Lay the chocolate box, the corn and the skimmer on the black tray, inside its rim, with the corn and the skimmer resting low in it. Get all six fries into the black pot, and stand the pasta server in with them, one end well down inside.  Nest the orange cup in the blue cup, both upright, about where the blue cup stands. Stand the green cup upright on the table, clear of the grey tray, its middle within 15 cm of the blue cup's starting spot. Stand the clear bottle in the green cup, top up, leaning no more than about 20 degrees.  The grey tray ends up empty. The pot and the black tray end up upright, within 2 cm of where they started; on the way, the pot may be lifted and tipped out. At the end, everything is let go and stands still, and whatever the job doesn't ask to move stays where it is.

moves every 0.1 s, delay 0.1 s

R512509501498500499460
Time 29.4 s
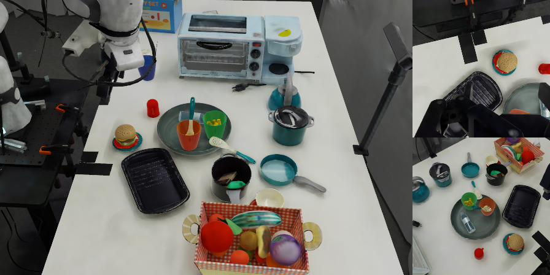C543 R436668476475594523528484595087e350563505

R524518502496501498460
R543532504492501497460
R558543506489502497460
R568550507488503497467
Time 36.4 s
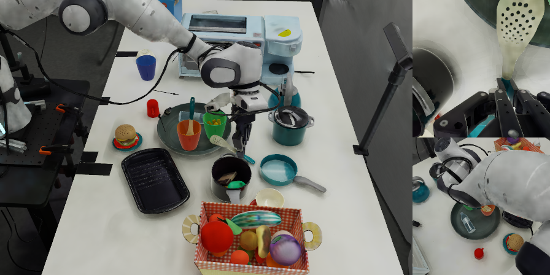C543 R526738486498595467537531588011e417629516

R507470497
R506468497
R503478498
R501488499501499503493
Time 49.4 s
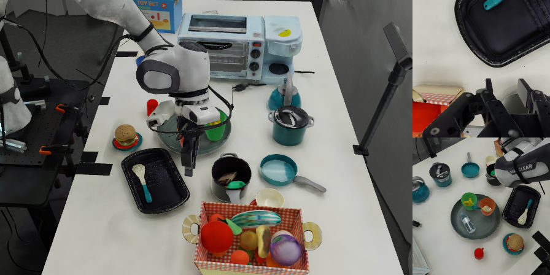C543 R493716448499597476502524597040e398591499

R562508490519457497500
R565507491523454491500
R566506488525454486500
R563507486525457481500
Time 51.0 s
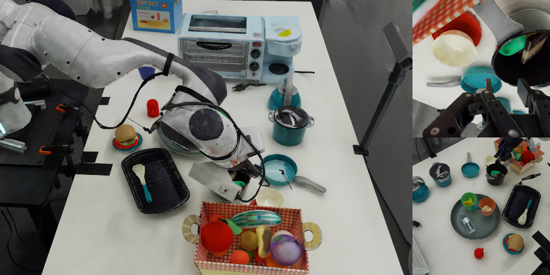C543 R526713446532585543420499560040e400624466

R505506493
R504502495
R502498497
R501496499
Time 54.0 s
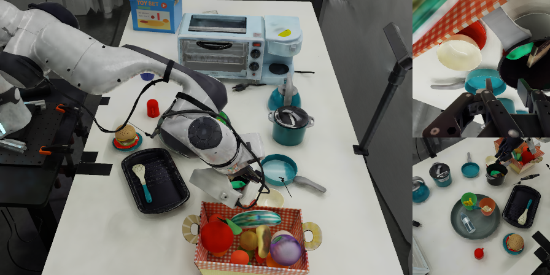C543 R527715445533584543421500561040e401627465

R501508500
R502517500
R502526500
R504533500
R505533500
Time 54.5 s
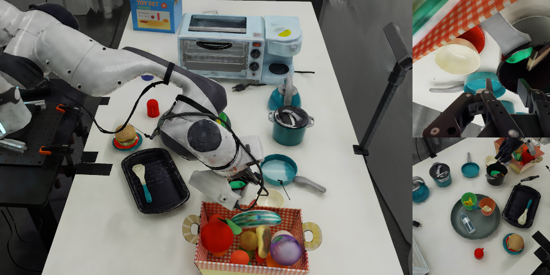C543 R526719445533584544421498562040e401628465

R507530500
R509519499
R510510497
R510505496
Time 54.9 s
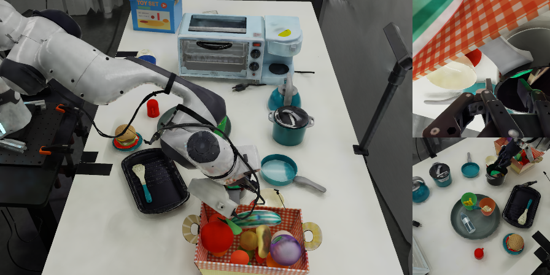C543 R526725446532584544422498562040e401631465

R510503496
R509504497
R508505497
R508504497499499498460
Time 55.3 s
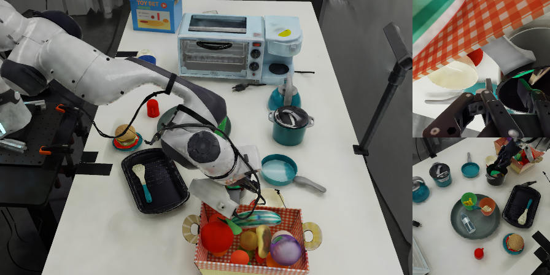C543 R526726446532584544421498562040e402633465

R507500494499500498460
R506495492499500498463
R504492492499500499472
R502492494499500499481
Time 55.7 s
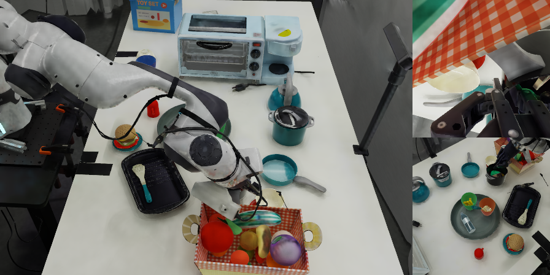C543 R528727445534583543421500561009e403635466

R500495498500500500490
R499499500500500501491
R498499501500500501491
hold
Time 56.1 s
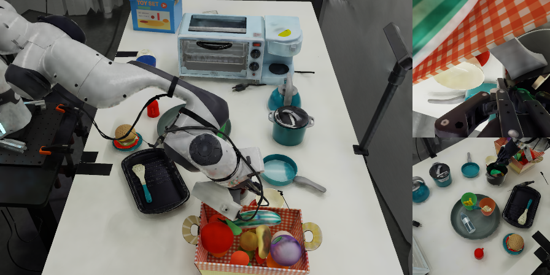C543 R528726445534583543421500561008e403635466

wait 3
R499494507
R500488513
R500476517
R499465518
R498460515
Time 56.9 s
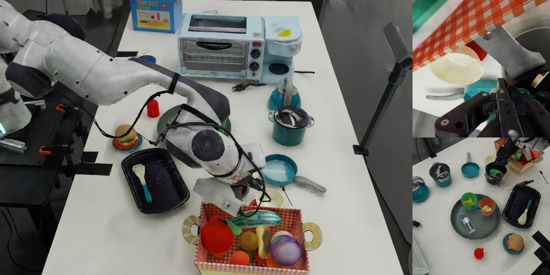C543 R530723447534584543420501560008e403633467

R496460512
R493472509
R492484508
R491494507
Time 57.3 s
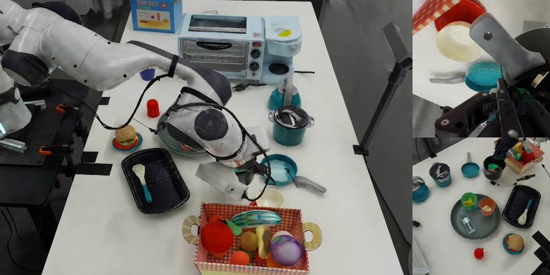C543 R531713449534584542420502560008e402626467

R491498506
R492498505
R493497504
R495496504
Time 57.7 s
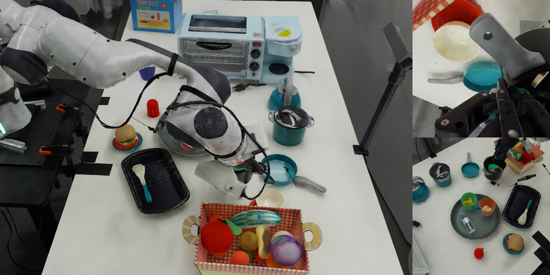C543 R529713449533584542421501561008e402625467

R496497505
R498499505
R500501504
R501502502
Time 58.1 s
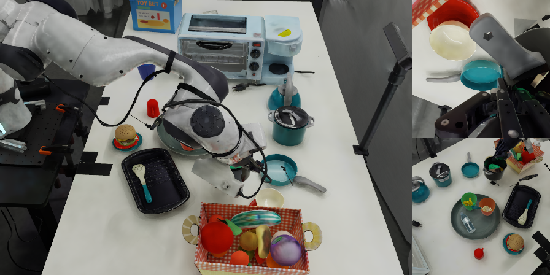C543 R528712450533584543421499561008e401623467

R502502500
R502501499
R502500498
R502500498
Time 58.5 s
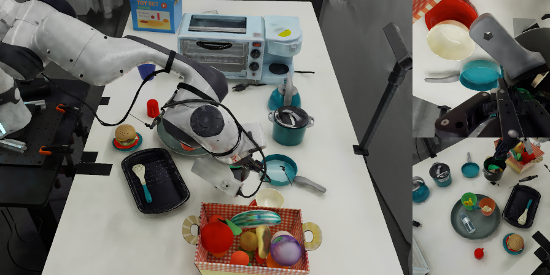C543 R528712450533584543421500562008e400622467

R502500498
R502500499
R502500499
R502500499
R502500499
R502500499
R502500499
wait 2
R501502501
R501502501
R501502501
R501502501
hold
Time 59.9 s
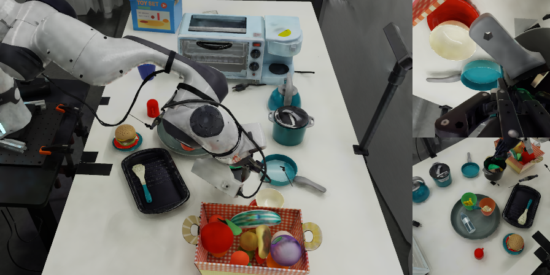C543 R528712450534584543421500562008e401623467

hold
hold
hold
hold
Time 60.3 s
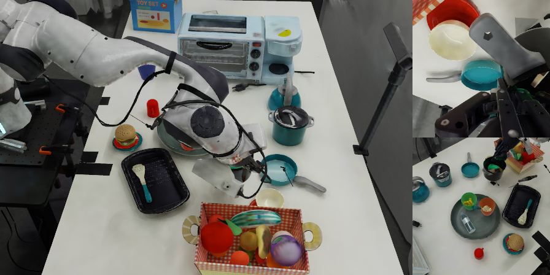C543 R529712450534584543422500562008e401621467

hold
R489497502498508504492
R479495504495517508492
R461491508491531515492
R443486511488541521492
R428480514485547524492
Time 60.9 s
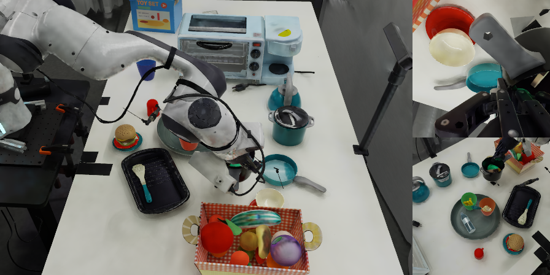C543 R527713452534588532438495579008e400613472

R418476513484550526492
R412475510483551526492
R410476508482552525492
R411478507482552524492
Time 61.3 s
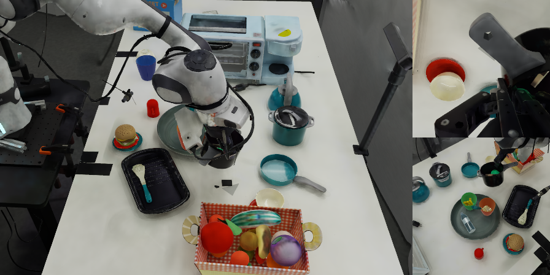C543 R511707457518598505484498599008e397594488

R412481508484553524492
R415483508484553523492
R418484507484552523492
R420489506484551523492
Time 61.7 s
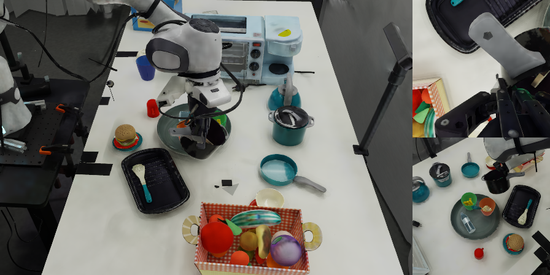C543 R490702461490599487535515592008e393586502

R422494505484551524492
R425499504483551524492
R430503503483550524492
R435507502483550524492
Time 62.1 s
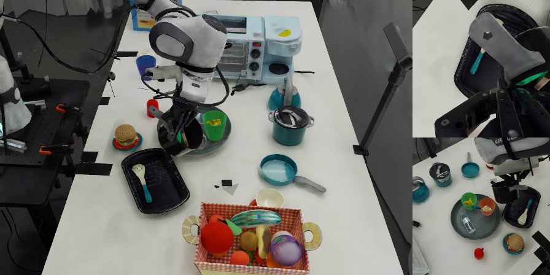C543 R466701466456589488571543555008e395586507

R437510504484551524492
R444512506488550524492
R449513506492549523492
R471510501505543517492
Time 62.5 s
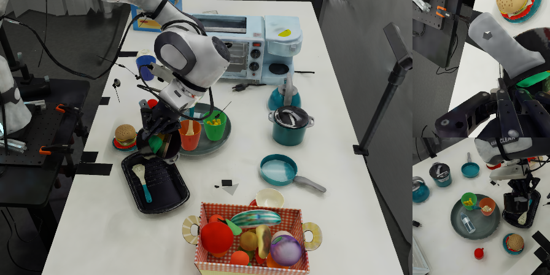C543 R450704470435575507576564512008e399592504

R489507496516537511492
R503504490525534505492
R509503487529532501492
R509508487530529494492
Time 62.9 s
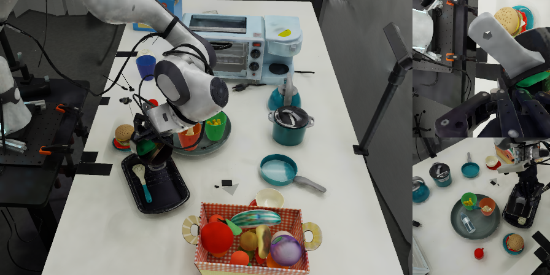C543 R450705470438567541574567501008e403600495

R507514487530528488492
R503517489530527485492
R500516491530526483492
R497511491533522485492
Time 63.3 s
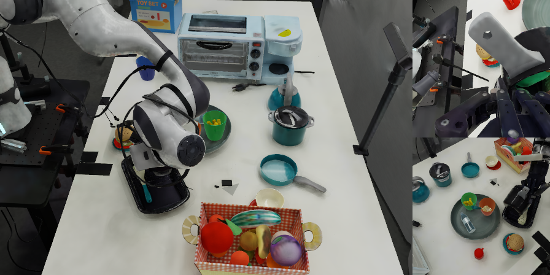C543 R453710467464557574583556498008e402608480

R493507493536518487492
R492502493539512490492
R493499492540507491492
R495502491538504493492
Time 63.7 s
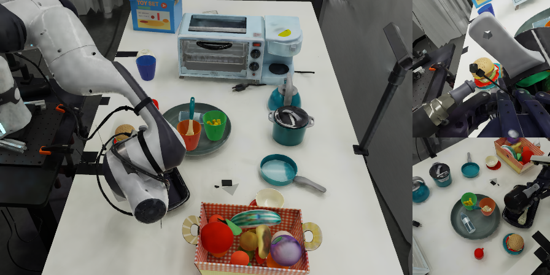C543 R451710466482527595589546504008e398620466

R497506490536502493492
R498508490529501495492
R498509490522501496492
R498507490513500499492
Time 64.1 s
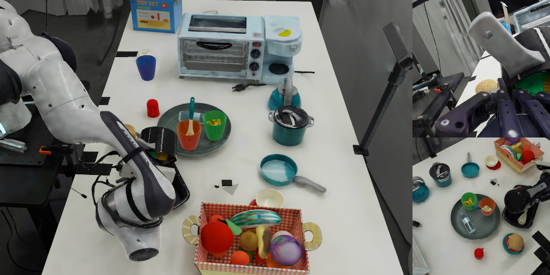C543 R450712466485494599592535517008e395642456

R499503491506500501492
R501499491
R501496492
R501496493
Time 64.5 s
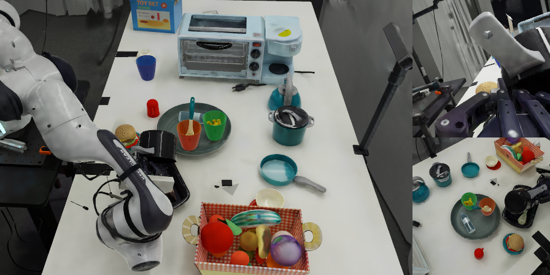C543 R450713465483491598593533519008e393650455

R499497494500501503492
R498499495501501503492
R498501496
R499501498
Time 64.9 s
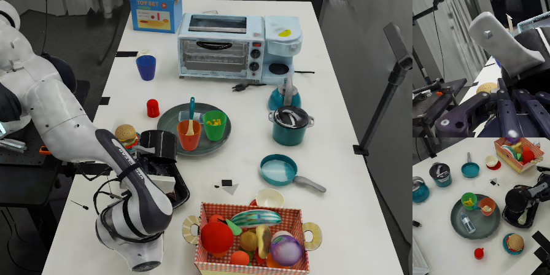C543 R450712464484491598592535518008e392651454

hold
hold
R501499502
hold
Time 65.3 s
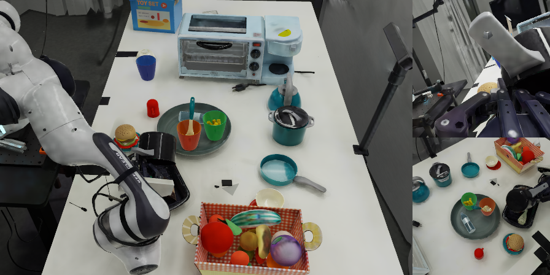C543 R450713463485490598592535518008e392651454

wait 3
R499490505494500500492
R498480508488500501492
R496472510479498500492
R493466513472495499492
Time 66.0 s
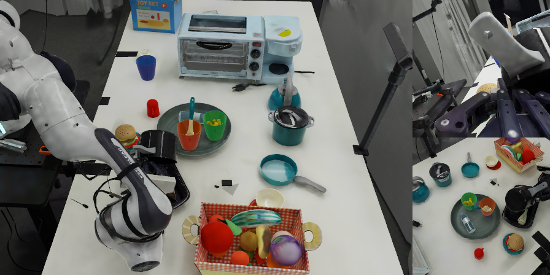C543 R452710464485496599591538516008e394643456

R487469513466489496492
R483474513463485495492
R480484511462481494492
R478492508462479493492
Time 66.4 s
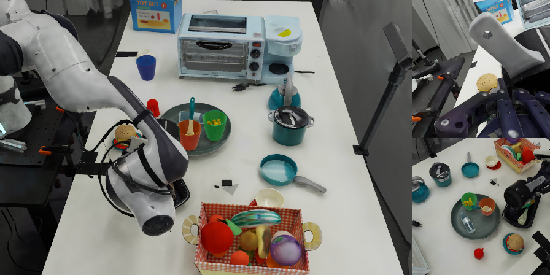C543 R454702466471535589590541514008e398617468

R476498505463478492492
R476501502464477492492
R481501499468474489492
R487500496471471486492
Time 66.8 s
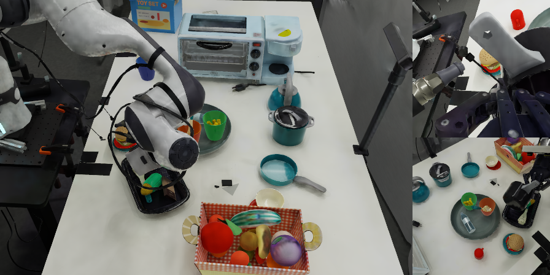C543 R454702466457566561590540519008e398599483

R502499492479465478492
R515500489486459473492
R528500485494454468492
R537501482499450466492
